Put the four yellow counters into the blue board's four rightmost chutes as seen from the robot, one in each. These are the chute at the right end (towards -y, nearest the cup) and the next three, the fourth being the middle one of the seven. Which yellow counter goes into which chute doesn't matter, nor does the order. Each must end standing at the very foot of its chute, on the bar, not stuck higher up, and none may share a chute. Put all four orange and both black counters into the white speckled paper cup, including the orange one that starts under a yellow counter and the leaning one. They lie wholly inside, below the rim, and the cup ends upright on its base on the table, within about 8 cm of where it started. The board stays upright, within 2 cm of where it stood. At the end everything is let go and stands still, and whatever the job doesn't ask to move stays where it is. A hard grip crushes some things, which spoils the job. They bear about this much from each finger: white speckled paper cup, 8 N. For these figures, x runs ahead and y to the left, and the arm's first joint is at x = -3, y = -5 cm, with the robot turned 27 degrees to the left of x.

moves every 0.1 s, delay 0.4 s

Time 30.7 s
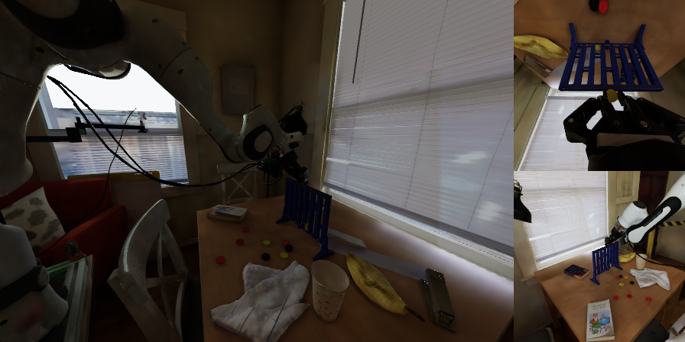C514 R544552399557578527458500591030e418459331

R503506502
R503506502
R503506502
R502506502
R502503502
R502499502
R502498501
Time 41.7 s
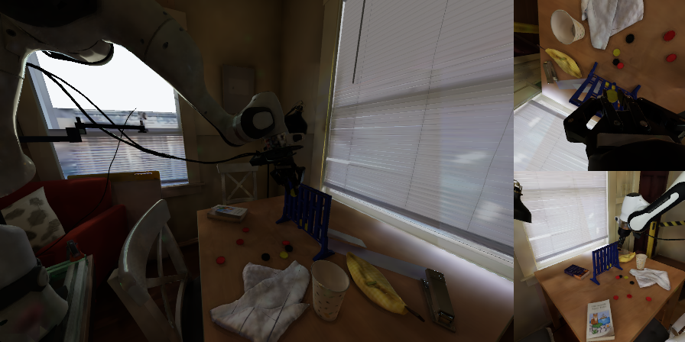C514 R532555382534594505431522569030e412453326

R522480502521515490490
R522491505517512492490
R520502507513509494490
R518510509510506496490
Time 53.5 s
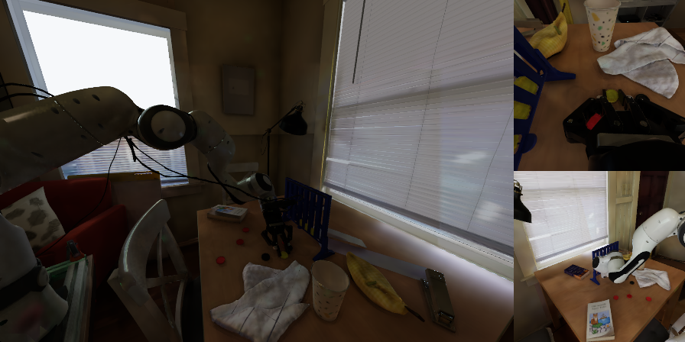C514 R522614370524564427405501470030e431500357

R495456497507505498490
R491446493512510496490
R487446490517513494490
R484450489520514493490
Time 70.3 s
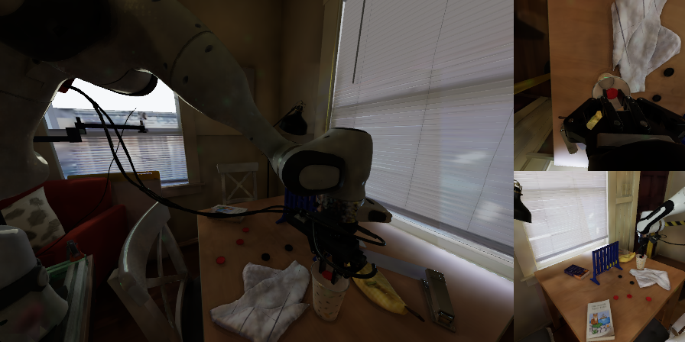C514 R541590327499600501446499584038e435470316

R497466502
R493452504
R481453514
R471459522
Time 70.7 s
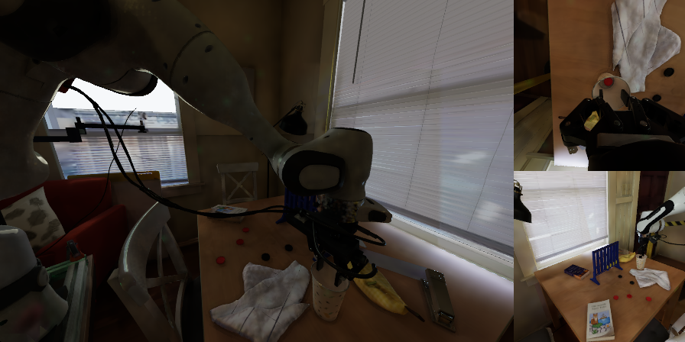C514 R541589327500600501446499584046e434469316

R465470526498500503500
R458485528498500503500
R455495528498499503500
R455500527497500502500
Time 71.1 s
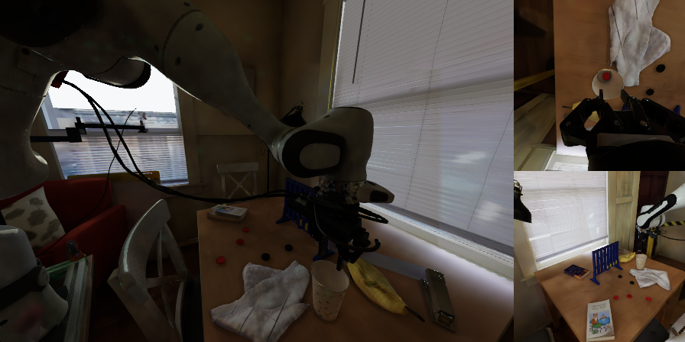C514 R542579330501600502445499583046e431466316

R456505527
R458508527497500500500
R460510526
R461513525498500499500
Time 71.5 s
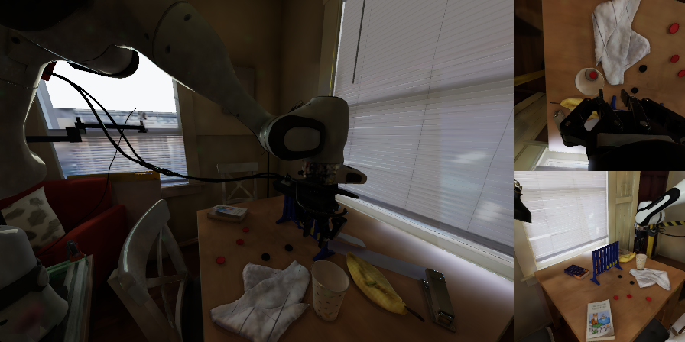C514 R533575340499600503443498582046e425461318

R462516524498500499500
R464517523
R466521521498500499500
R468524520498499499500
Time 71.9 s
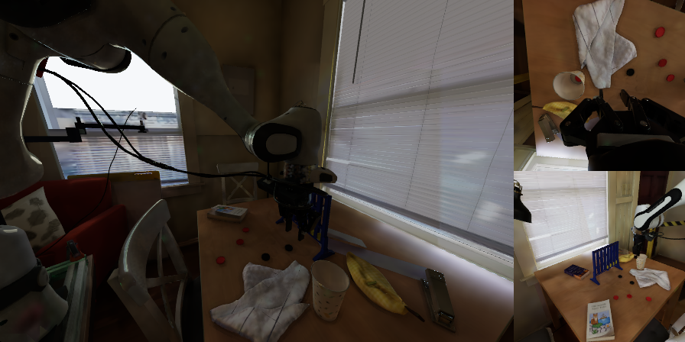C514 R522579352498600502442498581046e421458322

R470526518
R474532516
R478537514498500499500
R482541512
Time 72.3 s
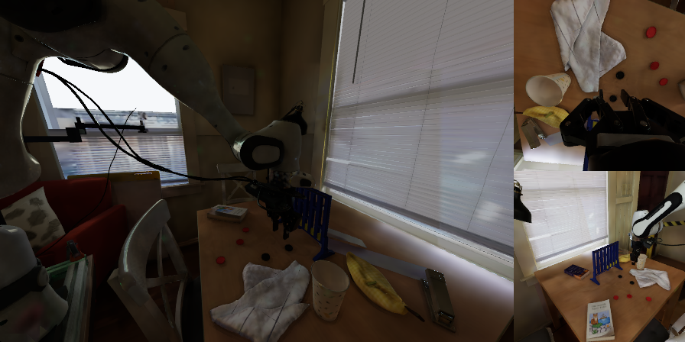C514 R513586361499600502440498580046e420457324

R487543508498500500500
R491541504
R494536501
R497530500
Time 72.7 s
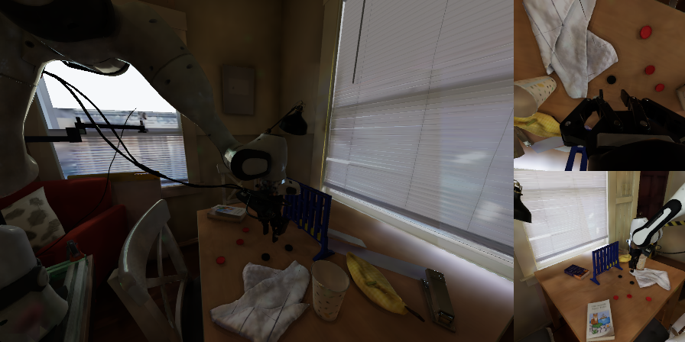C514 R507594366499600502439498579046e420459327

R498524501
R499519501
R500515502
R501513501
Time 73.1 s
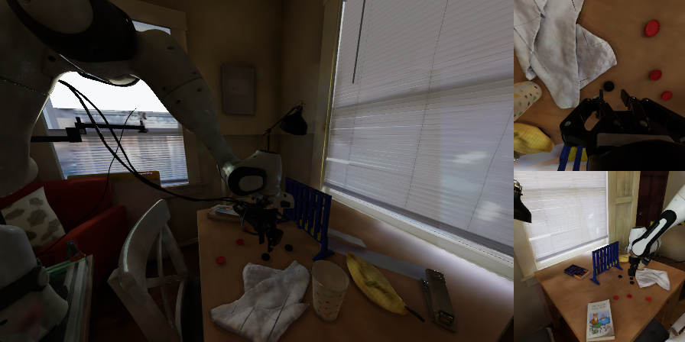C514 R504606368498600502439498579046e424463330

R502511501
R503510501
R503510501
R502511501
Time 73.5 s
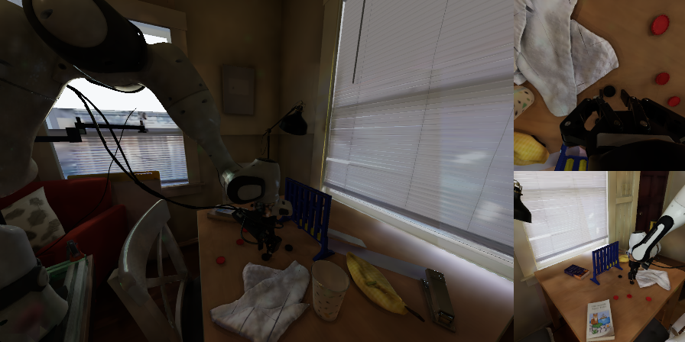C514 R503612368498600501439498579046e427466331

R502509501
R502506501
R502504501
R502502501
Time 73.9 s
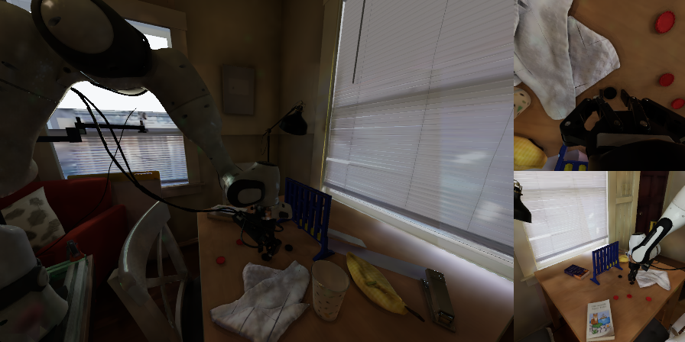C514 R503614368498600501439498579046e428468332

R502501501
R501501501
hold
hold
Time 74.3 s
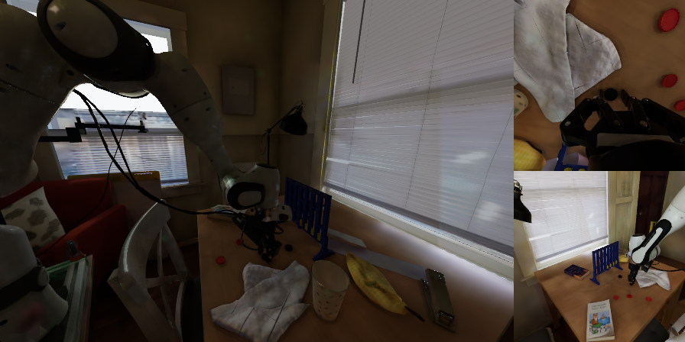C514 R503616368498600501439498579046e428469332

hold
hold
hold
hold
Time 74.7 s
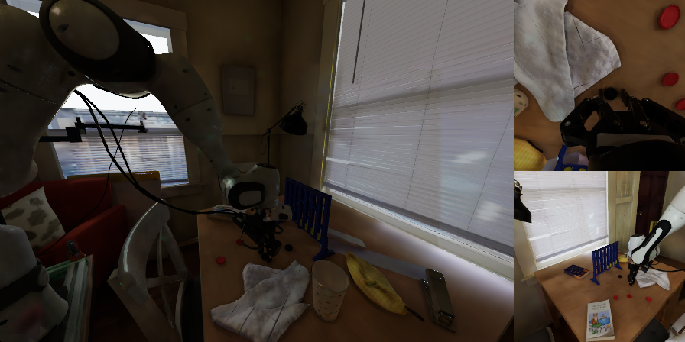C514 R503616369499600501439499580046e428469333

R501500499500499500460
R500500499500499500460
R500500499500499500460
R500500499500499500468
R499497499500499500469
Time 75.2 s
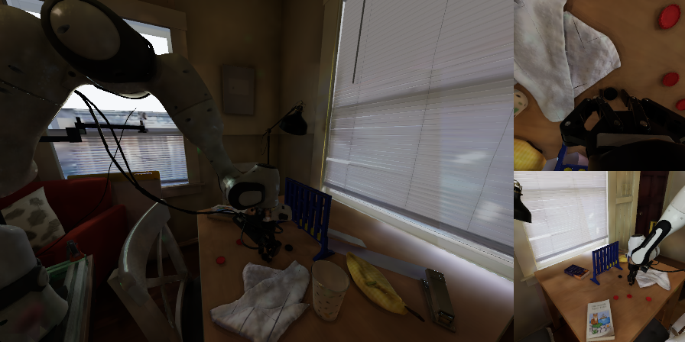C514 R503616369499600500439499580044e428469333

R499495499500499500469
R500482498500499500469
R500470498
R503450493
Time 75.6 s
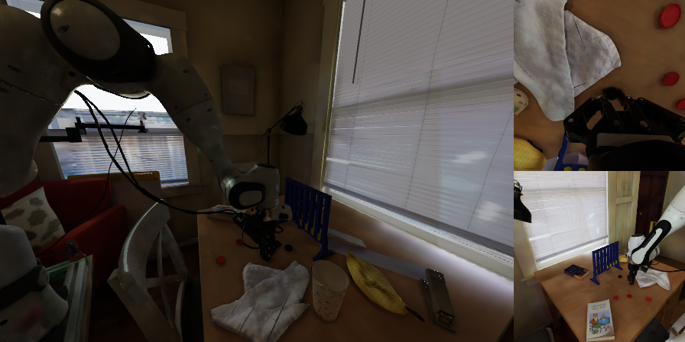C514 R504616369499600500439499579031e428469333

R504433488
R510425478
R514424469
R521433460
R526442455
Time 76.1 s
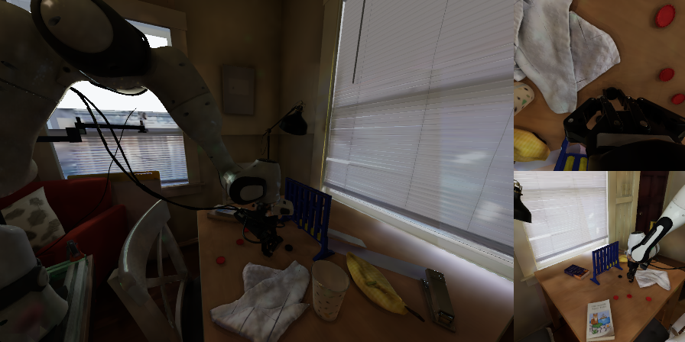C514 R506608369500600501439500580031e425465331

R526456456
R525467461
R524475466
R524480468
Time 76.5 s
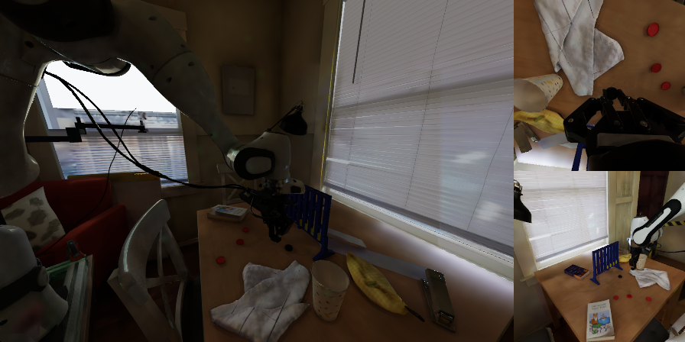C514 R513589361501600500440500580031e420458325

R526483468
R528487468
R530494468501499503490
R531499468502499503490
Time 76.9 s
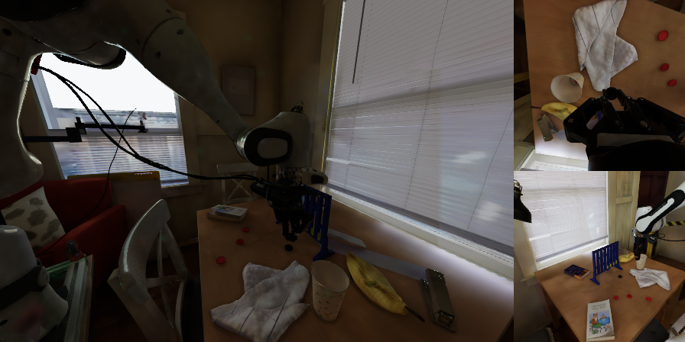C514 R523578347501600499440501580031e420457320

R532503469502499502490
R528515475503498502490
R522522482503498502490
R517526489503498503490
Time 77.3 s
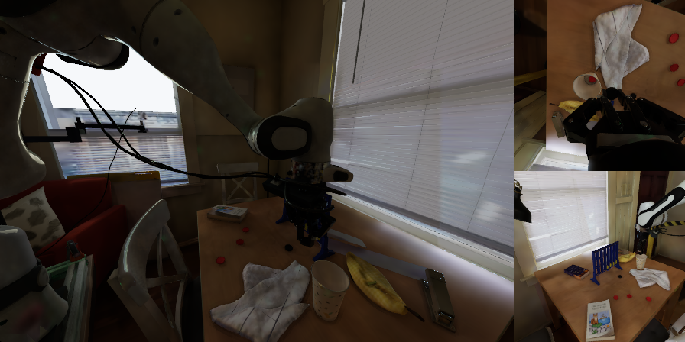C514 R530575337501600498440502580031e423458318

R514525494503499502490
R511518498503499501490
R509514501503499501490
R507511503503499500490
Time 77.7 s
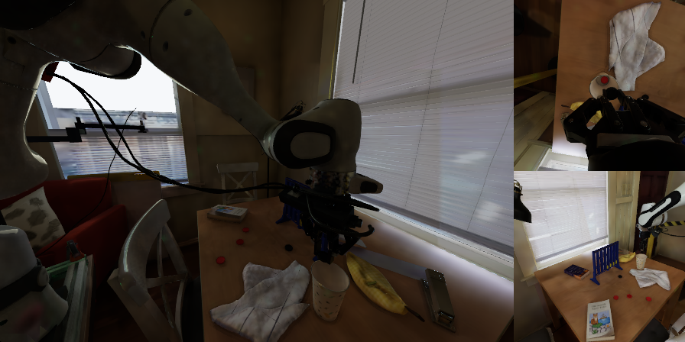C514 R538578328501600498440502580031e428463316

R506510503503499500490
R504510503503499499490
R504510503503499499490
R503509503503499499490
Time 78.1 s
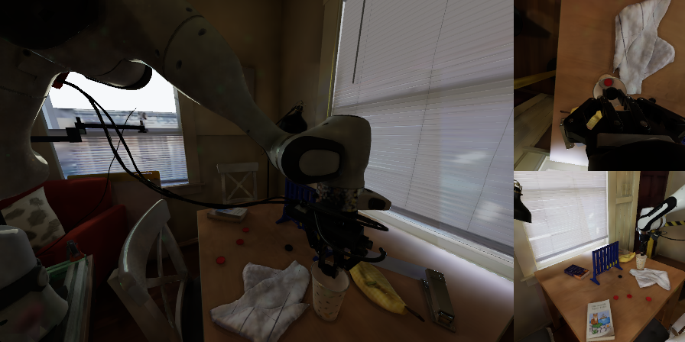C514 R540585326499600498440501580031e433468316

R503509504503499500490
R503506504503499500490
R503503504503499500490
R503501504503499499490
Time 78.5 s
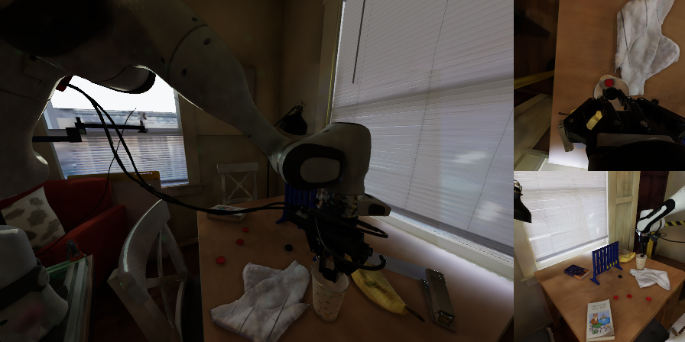C514 R540588326499600497440501580031e434469316

R503500504504499499490
R503499504503499499490
R502500504503499500490
R502500502
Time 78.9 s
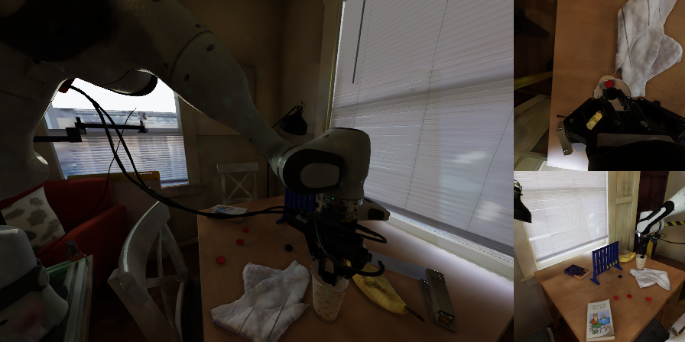C514 R540590326498600497440501580031e435470316

hold
hold
hold
hold
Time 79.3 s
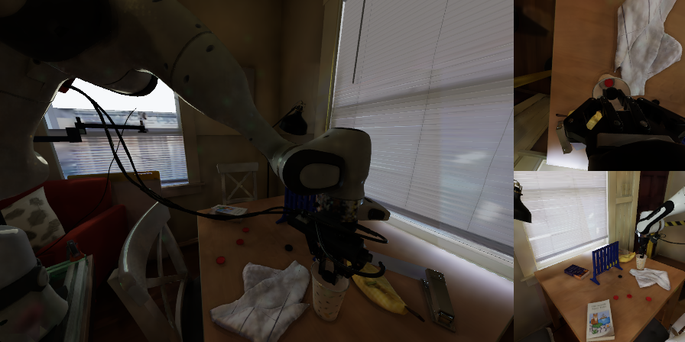C514 R541590327499600499439500579031e435470316

hold
hold
R499499500500500500515
R499499500500500500515
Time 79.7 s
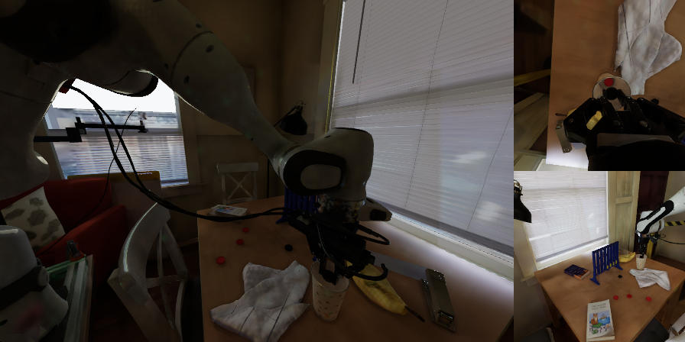C514 R541590326499600500439499579031e435470316

R499499500500500500515
R499499500500500500508
R499491500
R499482500
R498466503
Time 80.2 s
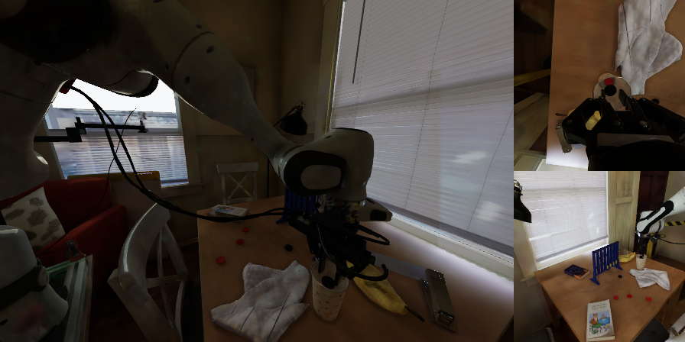C514 R541590326499600500439499579046e435471316

R495453506500501500500
R489453519501504500500
R484459531501507500500
R481470537500508500500
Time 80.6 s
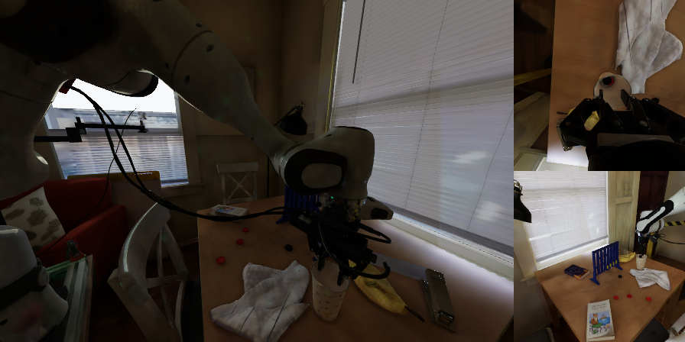C514 R542589327500600500439500579046e435470316

R478485543500509500500
R476496544500510499500
R476502541500511499500
R477507540500511498500
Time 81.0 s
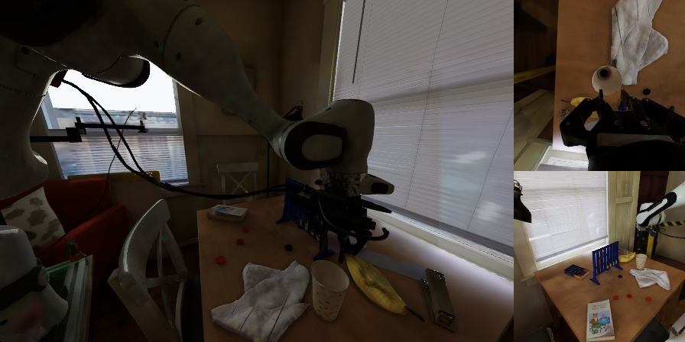C514 R543575334502600502441500581046e431466317

R479510539500511497500
R480511537500511497500
R481514537500511497500
R482518536500511497500
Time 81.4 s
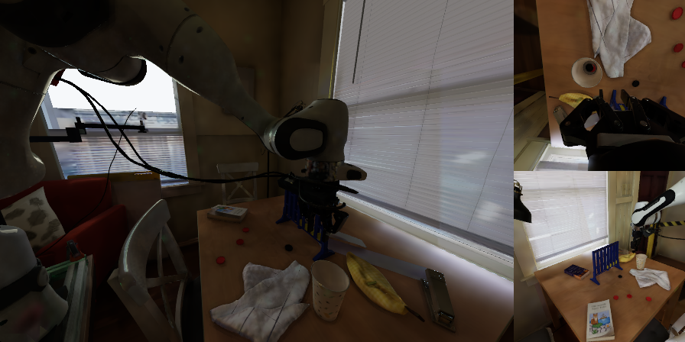C514 R538575348503600503448499585046e428464322

R484520534500510497500
R486527532500510497500
R488532530500511497500
R489533528500511497500
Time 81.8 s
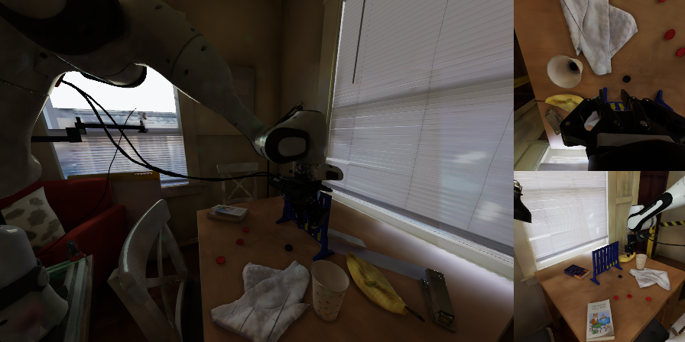C514 R534579361505600504456499590046e427464326

R490538524500511496500
R492541521500511496500
R493541517500510496500
R494542512500509497500
